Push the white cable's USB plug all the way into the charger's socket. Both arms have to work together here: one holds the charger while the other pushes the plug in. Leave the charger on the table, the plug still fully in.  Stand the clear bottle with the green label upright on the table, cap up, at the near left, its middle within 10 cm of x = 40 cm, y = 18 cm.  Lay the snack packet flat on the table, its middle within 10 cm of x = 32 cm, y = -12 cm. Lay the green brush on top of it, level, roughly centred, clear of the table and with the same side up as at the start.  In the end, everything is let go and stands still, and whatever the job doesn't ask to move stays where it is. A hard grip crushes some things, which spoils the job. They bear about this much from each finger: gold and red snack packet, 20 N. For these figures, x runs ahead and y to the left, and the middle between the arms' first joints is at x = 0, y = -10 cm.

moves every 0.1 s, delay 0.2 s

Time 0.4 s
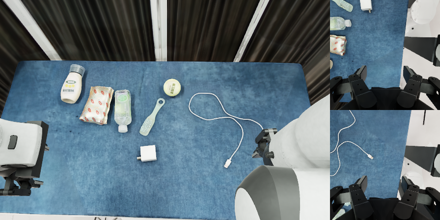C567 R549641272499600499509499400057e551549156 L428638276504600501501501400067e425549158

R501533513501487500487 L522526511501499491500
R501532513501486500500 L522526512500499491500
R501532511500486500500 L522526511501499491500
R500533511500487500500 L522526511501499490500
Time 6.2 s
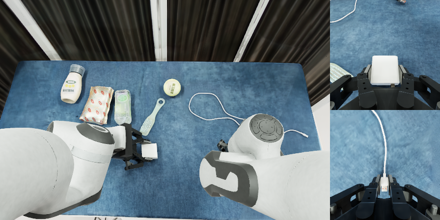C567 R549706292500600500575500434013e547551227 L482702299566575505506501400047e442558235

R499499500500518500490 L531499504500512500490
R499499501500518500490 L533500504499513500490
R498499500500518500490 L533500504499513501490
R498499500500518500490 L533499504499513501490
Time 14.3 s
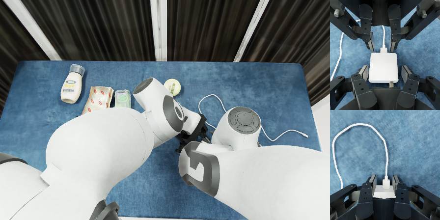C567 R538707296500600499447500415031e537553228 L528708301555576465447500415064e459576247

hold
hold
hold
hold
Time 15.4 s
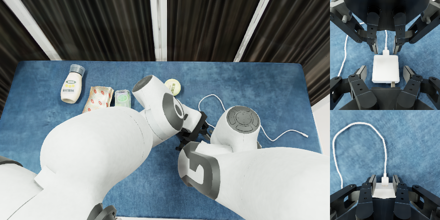C567 R538704296500600499447500415032e538551225 L527704302556576466447500415067e458573246

R504470496 L476480514503507502489
R502470497 L474486516504509503491
R501471498 L473489518505510503500
R501479499 L473490519506510503500
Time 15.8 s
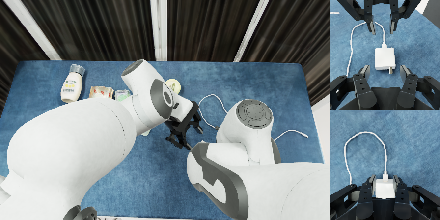C567 R540692294500600499447500415032e544547215 L517695309551579465440503420056e454570244

R501487500 L473489519506510503500
R500496500 L472492519506510503500
L471495519505510503500
L471499519505510503500
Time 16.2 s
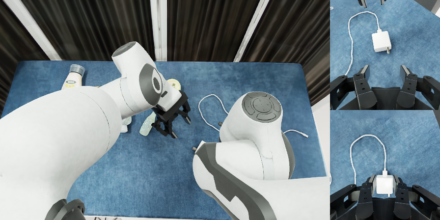C567 R540685294500600499447500415032e549544209 L508692316543583466430507429056e451569245

L472501520505511503500
L472501520506511503500
L471501520506510503500
L471501520506510503500
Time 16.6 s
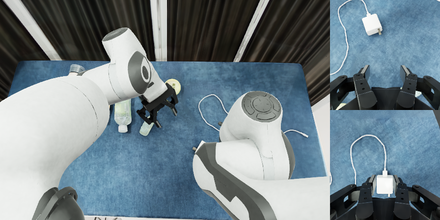C567 R540685294500600499447500415032e549544209 L495691324535588468420510441056e449570247

L471502521505510503500
L472502521505510503500
L471501521505510503500
L471500521506510504500
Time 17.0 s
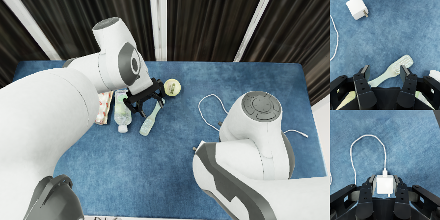C567 R540685294500600499447500415032e549544209 L482691334526592472411511456056e447572249

L471501521506510504500
L472502521506510503500
L471502521506510503500
L470501521506510503500
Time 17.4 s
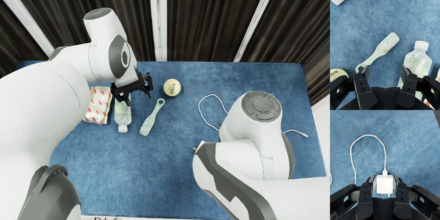C567 R540685294500600499447500415032e549544209 L470691342518596477405510470056e445574252

L471501520506511503500
L471502521506510503500
L471502522506510503500
L472501521506510503500
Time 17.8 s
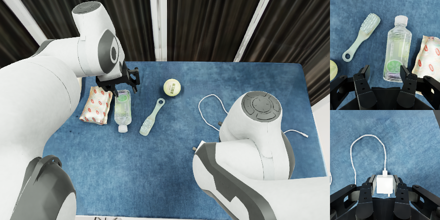C567 R540685294500600499447500415032e549544209 L459691350512598483402509484056e443575254

L472501521506510503500
L473502519505509503500
L476502517504508503500
L482501514503507502500
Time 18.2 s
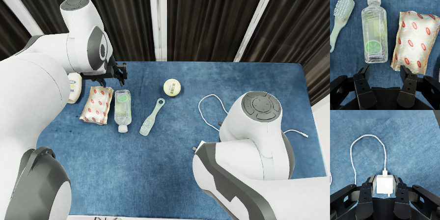C567 R540685294500600499447500415032e549544209 L447691359506599491400506499056e440577256

L486500511503505502500
L488501509503504502500
L490502507502504501500
L492502506501503501500
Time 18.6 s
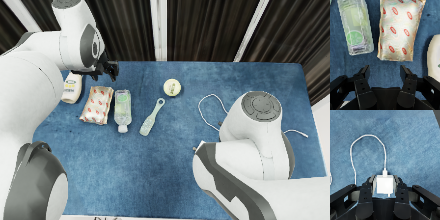C567 R540685294500600499447500415032e549544209 L440691364502600496400503508056e438579257

L492501506501502501500
L495501505
L495501504501502501500
L494501505501503501500
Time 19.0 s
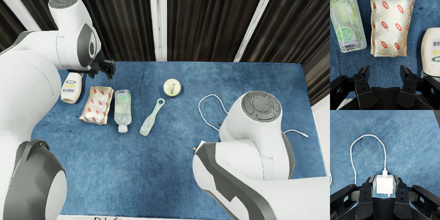C567 R540685294500600499447500415032e549544209 L437691366501600498401501512056e437580258

L493501505501503501500
L495501503
L498502502
hold
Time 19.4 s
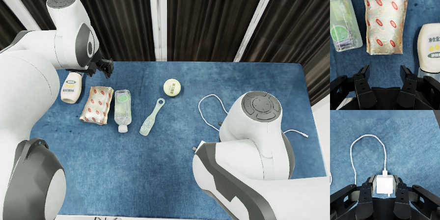C567 R540685294500600499447500415032e549544209 L435691368500600499401500515056e436580258

hold
hold
hold
hold
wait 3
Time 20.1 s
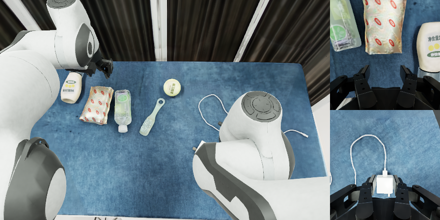C567 R540685294500600499447500415032e549544209 L435691368500600499401500515056e436581259

L500504499
L500508500
L501518500
L501525502
L501530501
L501530502
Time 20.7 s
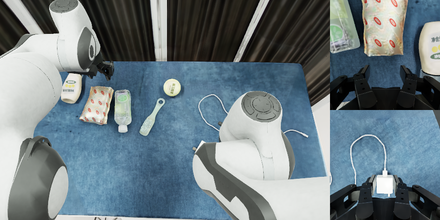C567 R540685294500600499447500415032e549544209 L435698368499600499401500515056e436584261

L500522498
L500517495
L497508485501496499500
L494504478501494499500e494482492
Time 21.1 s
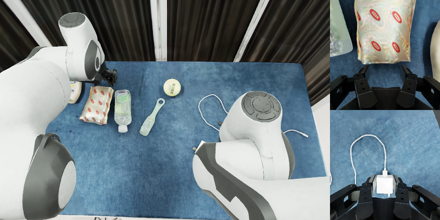C567 R540685294500600499447500415032e549544209 L435708367499600499401500515056e436588263

L490499470501490500500e494475487
L489498468500487500500
L490499466500486500500
L491500465500485500500
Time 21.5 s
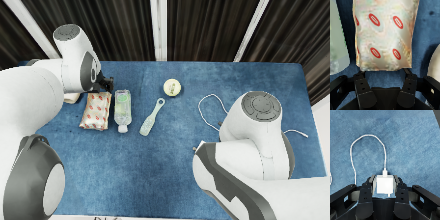C567 R540685294500600499447500415032e549544209 L432710358500600499400500504056e434582260

L493499464501485501500
L495498464501485501500
L498499464501485500500
L498499463500485500500
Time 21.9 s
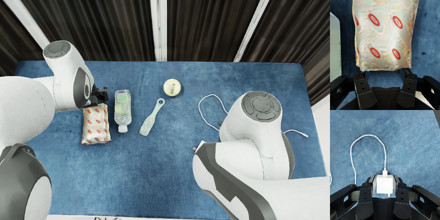C567 R540685294500600499447500415032e549544209 L428709343500600500402500479056e435573253

L500499463500484500500
L502498464500484500500
L505499465501485500500
L505499464501485501500
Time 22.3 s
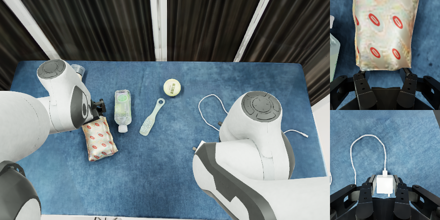C567 R540685294500600499447500415032e549544209 L428709330500600499409500459056e436566247

L508499464501485501500
L510498465500485500500
L512499467500484500500
L512499467500484500500
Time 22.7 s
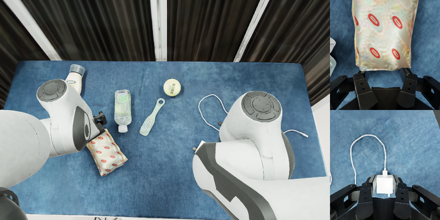C567 R540685294500600499447500415032e549544209 L431709316500600499420500440056e439561241

L516499467501485500500
L517499468501485500500
L518499470501485501500
L520499471500484501500
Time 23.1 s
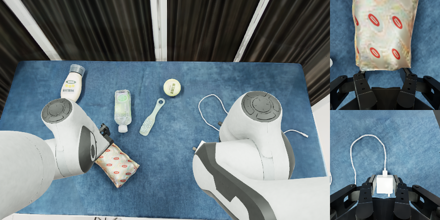C567 R540685294500600499447500415032e549544209 L438709301501600500438500421056e441556233

L522499472500484500500e504492485
L522498473500485500500e502493486
L523499475501485500500
L526499476501485500500
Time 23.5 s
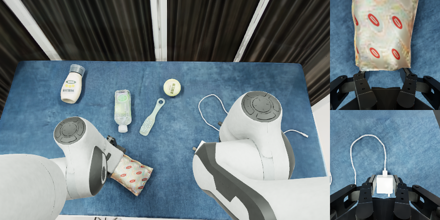C567 R540685294500600499447500415032e549544209 L447709290500600499458500409056e444554228

L527500479501485500500
L524499482500486500500
L515499489500491500500
L512499491500493500500
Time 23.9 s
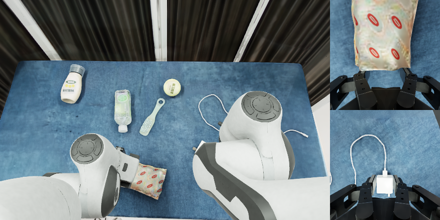C567 R540685294500600499447500415032e549544209 L458709281500600500478500402056e447552223

L510499492500492500500
L512499492500493500500
L510499493500495500500
L506499495500496500500
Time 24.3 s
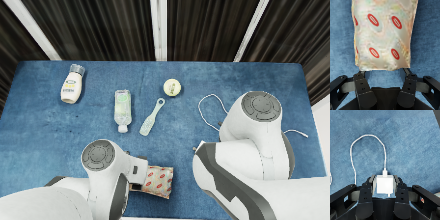C567 R540685294500600499447500415032e549544209 L463709278500600500487500401056e449552221

L503499496
L503498496500497500500
L503497496500496500500
L505496495500496500500
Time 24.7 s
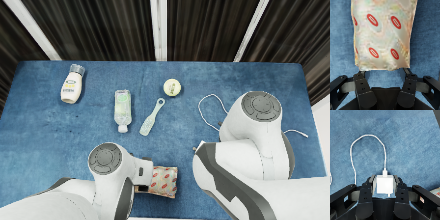C567 R540685294500600499447500415032e549544209 L466709277500600500491500400056e450552220

L505496495500496500500
L502497496
L499498497
L498499498
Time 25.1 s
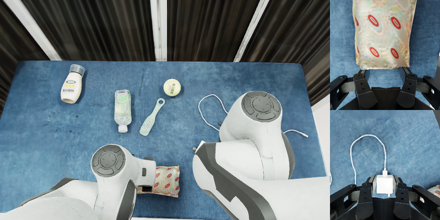C567 R540685294500600499447500415032e549544209 L468708276500600500496500400056e451551218

L498500499
L499500499
hold
L497489499
L496478499
L494471504501503501518
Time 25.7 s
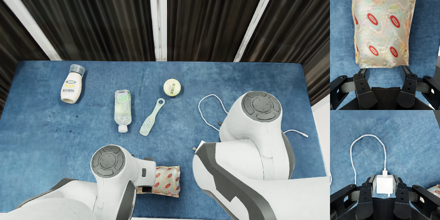C567 R540685294500600499447500415032e549544209 L467707276500600500497500400056e448550216

L492474510502507502518
L492485520503512504516
L494492525503515504507
L495497529504517505500
